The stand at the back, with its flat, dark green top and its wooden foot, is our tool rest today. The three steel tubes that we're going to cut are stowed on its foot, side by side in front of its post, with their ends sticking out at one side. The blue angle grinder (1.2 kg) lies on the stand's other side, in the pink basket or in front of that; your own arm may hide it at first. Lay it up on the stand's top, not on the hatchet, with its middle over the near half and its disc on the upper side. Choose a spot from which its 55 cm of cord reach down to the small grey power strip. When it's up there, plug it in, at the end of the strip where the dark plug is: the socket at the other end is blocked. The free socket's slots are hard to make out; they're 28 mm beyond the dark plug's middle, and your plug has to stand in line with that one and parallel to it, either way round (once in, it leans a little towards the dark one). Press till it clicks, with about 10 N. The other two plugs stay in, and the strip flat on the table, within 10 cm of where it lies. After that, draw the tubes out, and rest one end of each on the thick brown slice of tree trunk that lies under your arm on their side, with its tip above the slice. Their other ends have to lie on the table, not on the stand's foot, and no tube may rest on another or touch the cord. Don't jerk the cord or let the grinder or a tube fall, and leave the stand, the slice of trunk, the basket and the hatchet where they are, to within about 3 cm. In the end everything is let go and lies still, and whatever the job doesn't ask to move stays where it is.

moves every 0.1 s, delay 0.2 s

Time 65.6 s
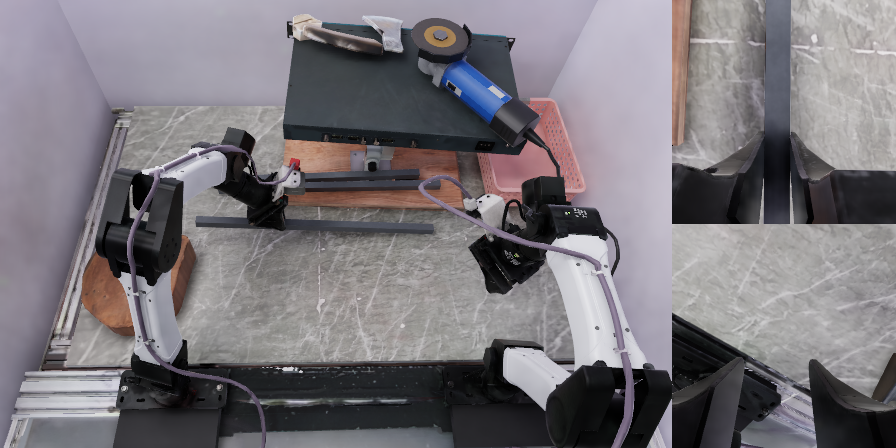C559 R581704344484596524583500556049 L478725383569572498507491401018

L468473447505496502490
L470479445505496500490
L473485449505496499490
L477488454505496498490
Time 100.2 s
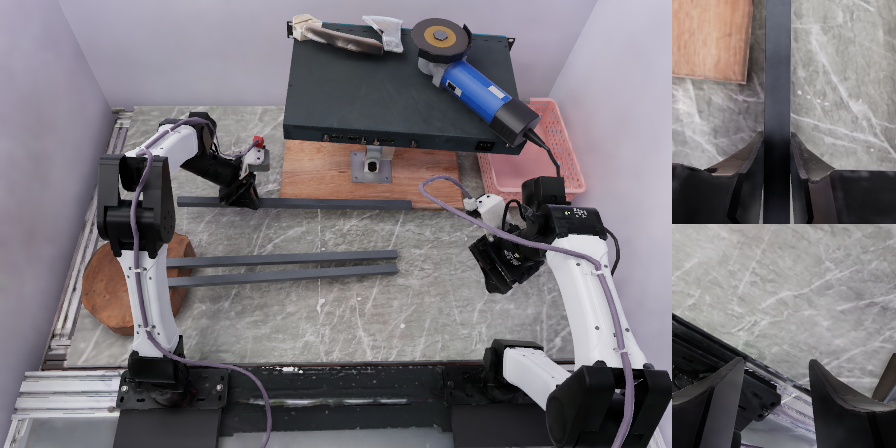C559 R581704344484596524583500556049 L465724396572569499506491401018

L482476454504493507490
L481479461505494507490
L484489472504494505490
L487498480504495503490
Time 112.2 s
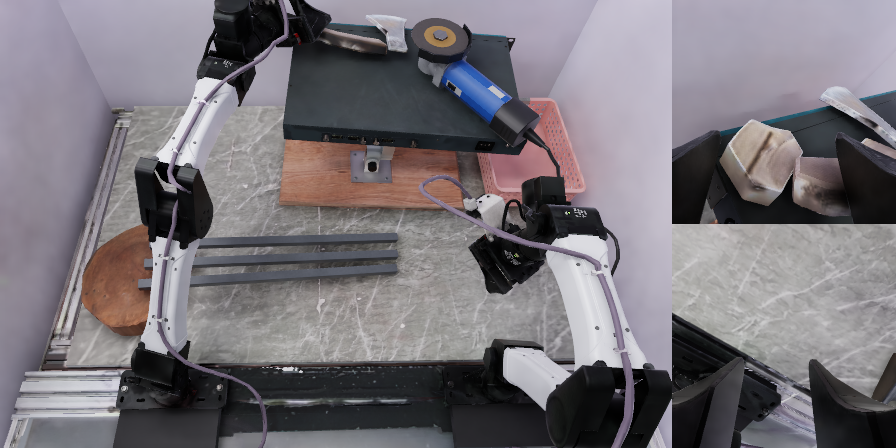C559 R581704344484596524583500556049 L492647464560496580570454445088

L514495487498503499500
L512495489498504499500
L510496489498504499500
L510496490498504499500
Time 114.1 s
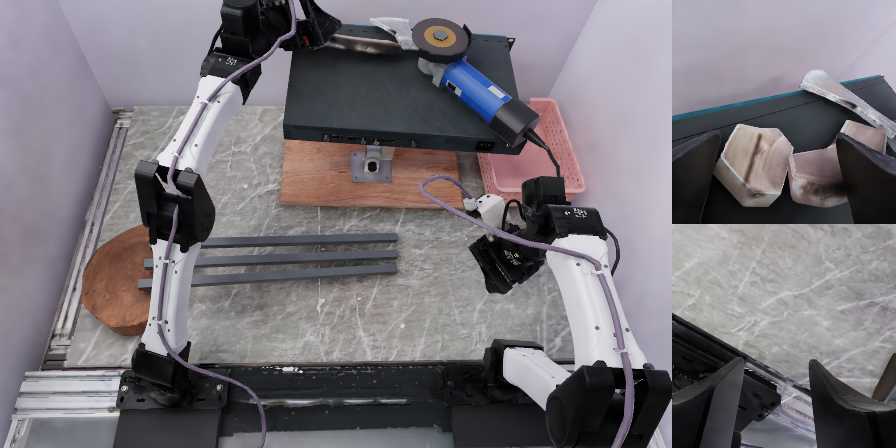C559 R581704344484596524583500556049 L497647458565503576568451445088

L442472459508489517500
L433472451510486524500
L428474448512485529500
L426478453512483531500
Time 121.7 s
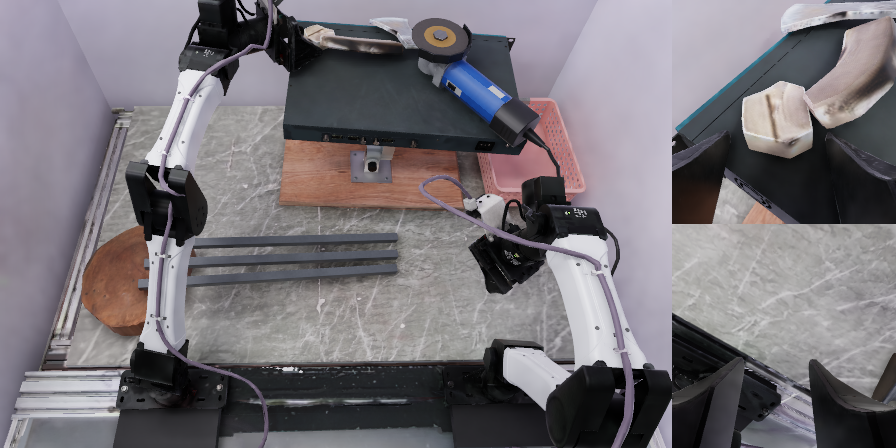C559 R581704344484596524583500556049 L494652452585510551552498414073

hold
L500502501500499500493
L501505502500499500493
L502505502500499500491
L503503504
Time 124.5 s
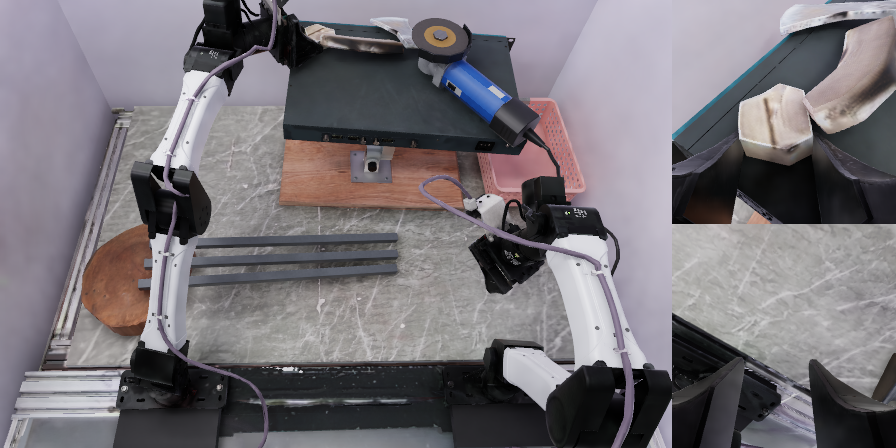C559 R581704344484596524583500556049 L496653453586510551551498414051

L496502500499501500490
L492501499
L489501499499503500490
L486501499499504500490
L485500498499505500490
L482500498499505500490
L483500498500505500490
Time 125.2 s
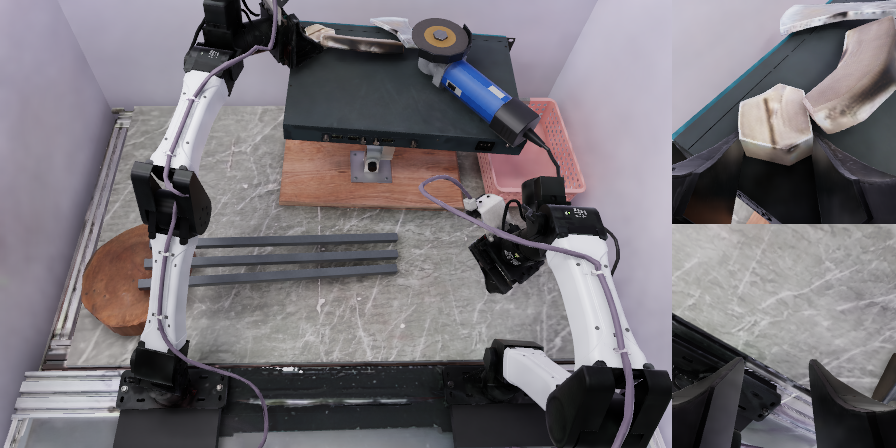C559 R581704344484596524583500556049 L496653453585510551551498414051

L484500498500505500490
L486500498500505500490
L487500498499505500490
L487500498499505500490
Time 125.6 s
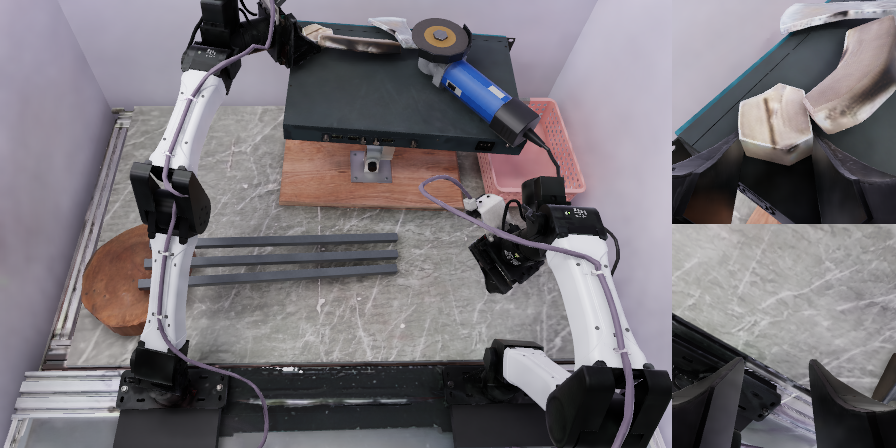C559 R581704344484596524583500556049 L495653453586510551551498414051

L488500498500505499490
L489500498500504499490
L493500497500503499490
L498500497
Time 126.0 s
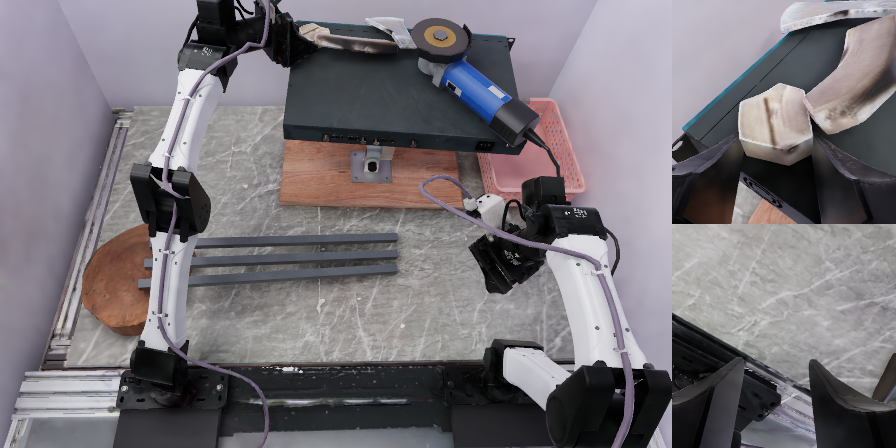C559 R581704344484596524583500556049 L493653453586511549550499413051

L502500497
L503500497
L503500497
L503501497
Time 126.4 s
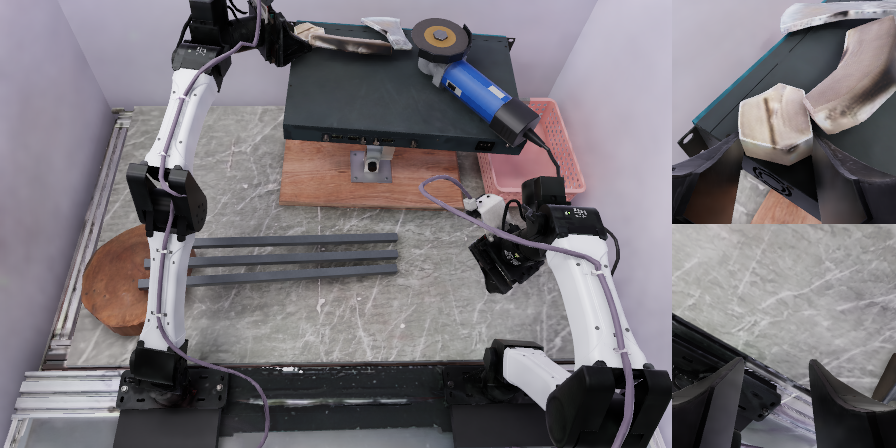C559 R581704344484596524583500556049 L491653453587510548548499412051

L503500497498501500514
L503500497498501500506
L503500497498501500505
L502500501
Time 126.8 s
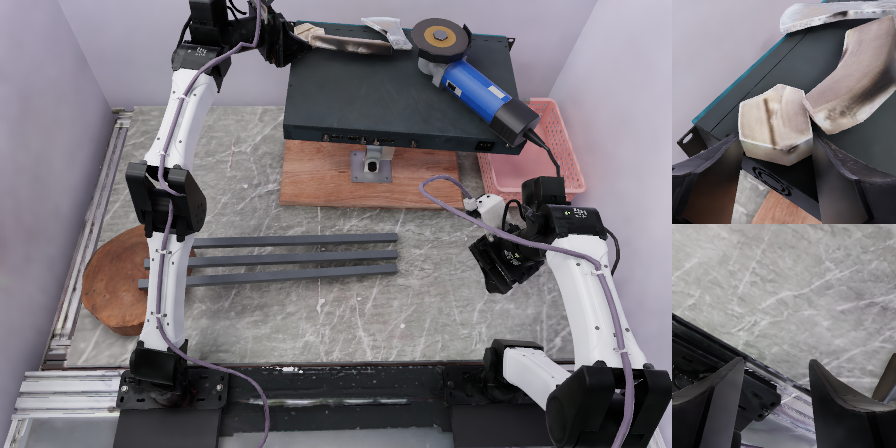C559 R581704344484596524583500556049 L491653452588510546547498412060

L502500501
L502500502
L502501502
L502501503501499500511
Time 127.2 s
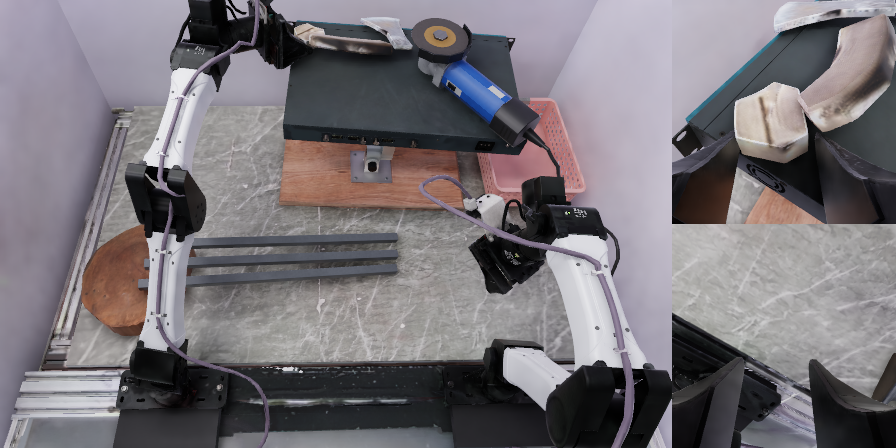C559 R581704344484596524583500556049 L491653452588511546547497412057

L503501504502499500511
L502501504502499500509
L501501504
L500501504
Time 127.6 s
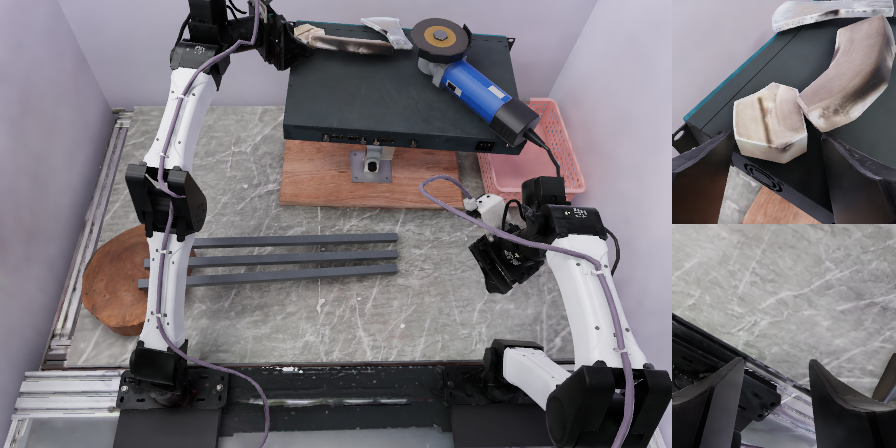C559 R581704344484596524583500556049 L491653451588511546547496412067

L500501504
L499501503502499500505
L498501501501499500505
L490500496500500500505
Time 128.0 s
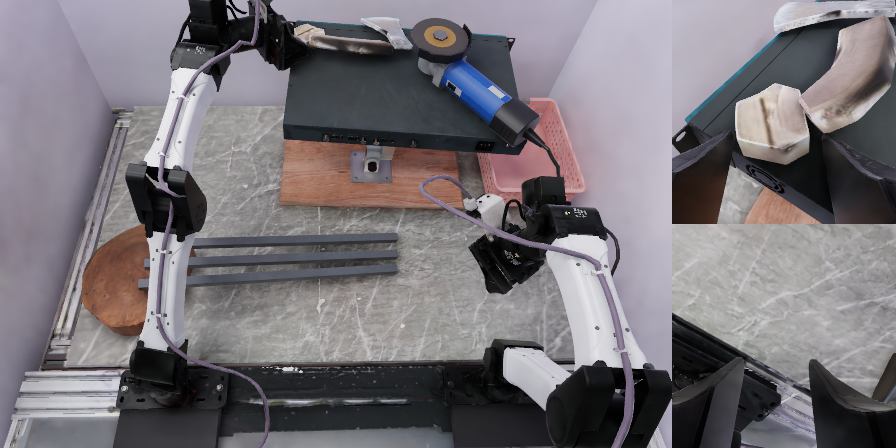C559 R581704344484596524583500556049 L491653452588510547547497412068

L483499488
L473496479496497501500
L463493473495494502500
L453487465493486503500
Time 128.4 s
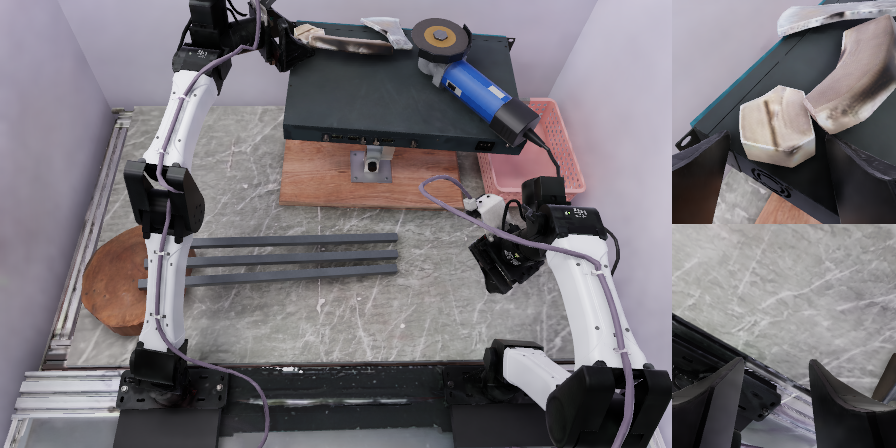C559 R581704344484596524583500556049 L491653452588508547547501412073

L449480463495480505500
L454475463498477506500
L459471466500478507500
L467468473503482506500
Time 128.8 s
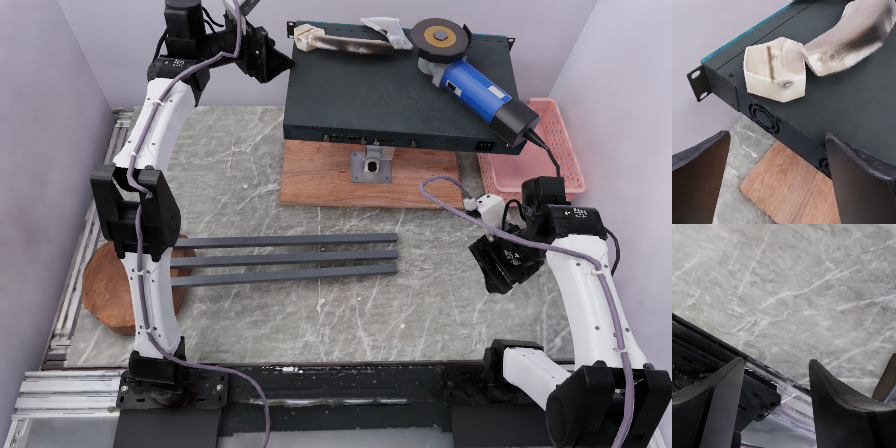C559 R581704344484596524583500556049 L477654443579517559561492421073

L473466478505486505500
L480469484506491504500
L487473489506495503500
L491475491507497502500
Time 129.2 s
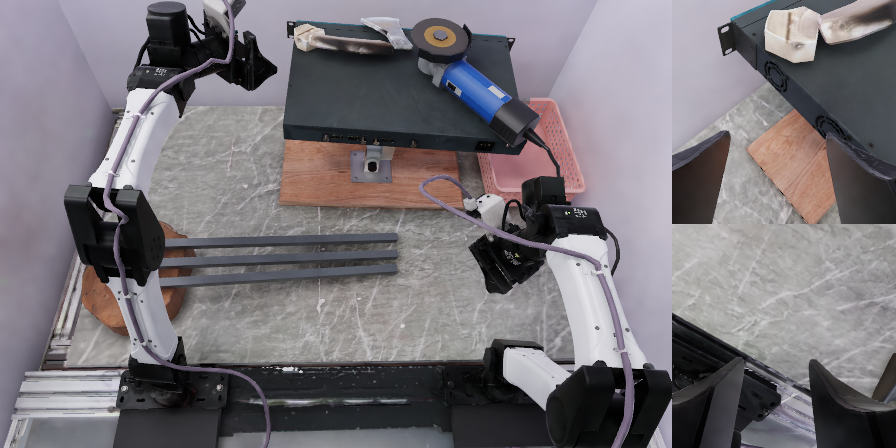C559 R581704344484596524583500556049 L469652437568523570573492432073

L493475491507499501500
L495474491508500501500
L496470490509501501500
L496470491509501501500
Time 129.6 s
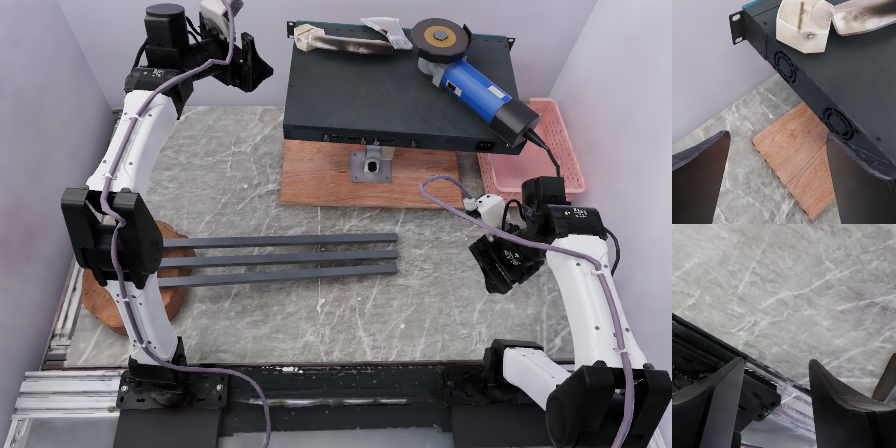C559 R581704344484596524583500556049 L468654438566525571575492434073

L497475492507501500500
L499485496504501500500
L501496500
L503502503
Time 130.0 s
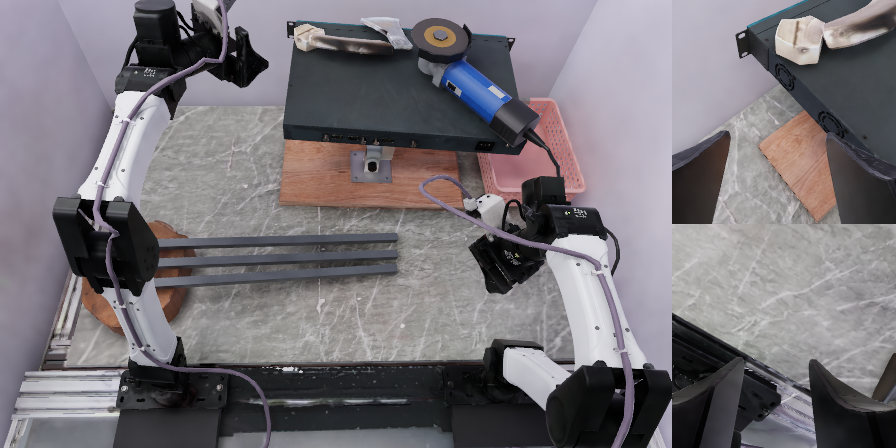C559 R581704344484596524583500556049 L466646435565520573575497434073

L503502503
L503502503
L503502503
L502502503
L502503503
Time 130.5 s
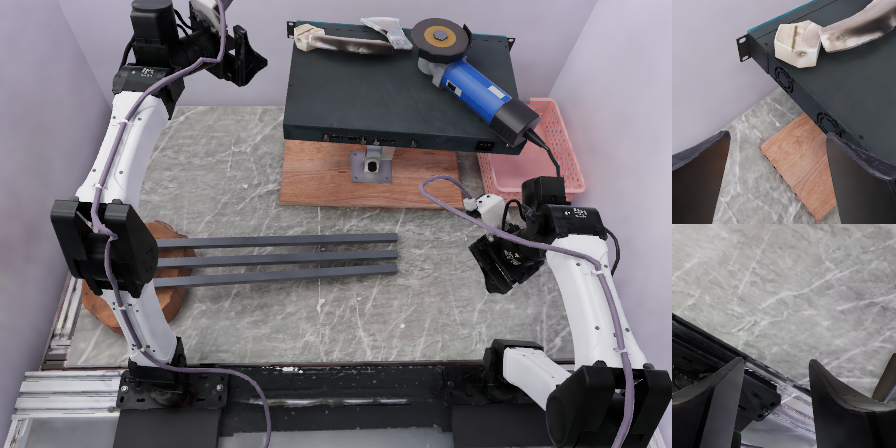C559 R581704344484596524583500556049 L466645434565519573575498434073

L501505503
L501505502
L501502501
hold
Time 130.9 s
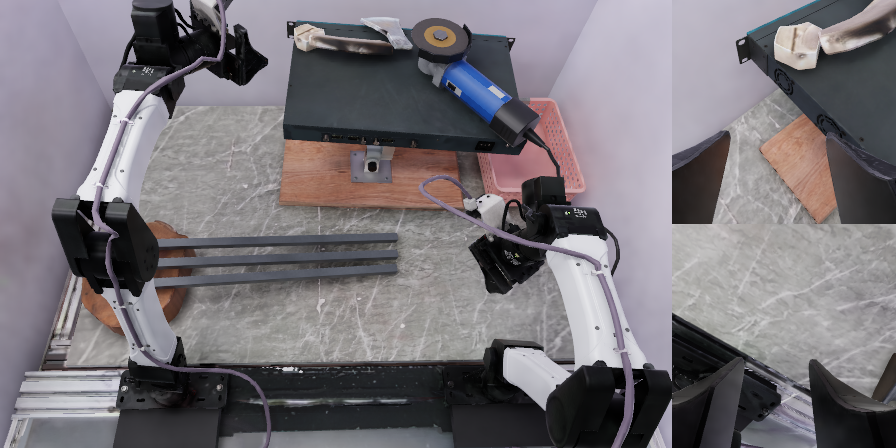C559 R581704344484596524583500556049 L467646435566520573574498433073

hold
hold
hold
hold
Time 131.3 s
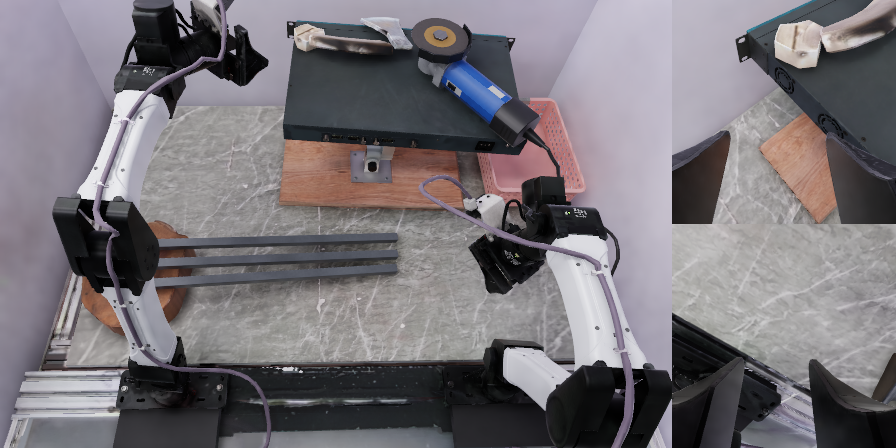C559 R581704344484596524583500556049 L467646435566520573574498433073

hold
hold
hold
hold
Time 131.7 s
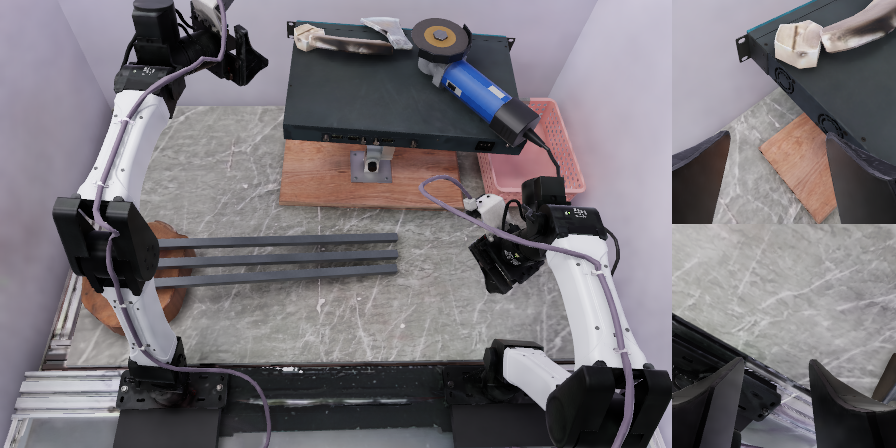C559 R581704344484596524583500556049 L467646435566520573574498433073

hold
hold
hold
hold
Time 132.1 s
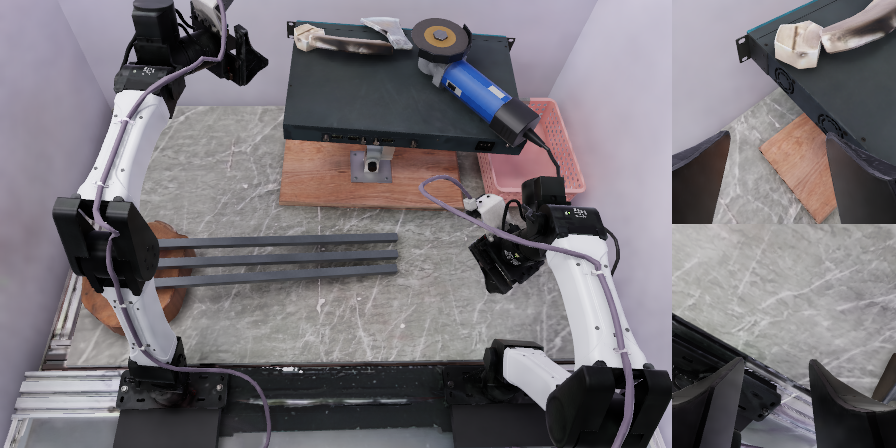C559 R581704344484596524583500556049 L467646435566520573574498433073

done
